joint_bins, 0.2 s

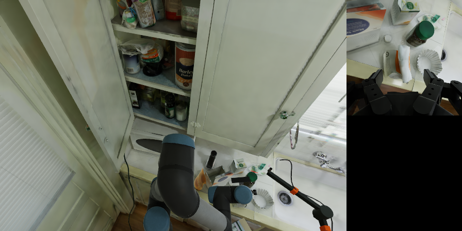R joints -298 -80 137 -165 -69 -93, 506 -13 225, 42 18 -89, 86 -39 33, 70. Camera -5 -200 1322, 25 60 -76, 93 -37 1

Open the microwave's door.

144 106 138 140 123 155 171
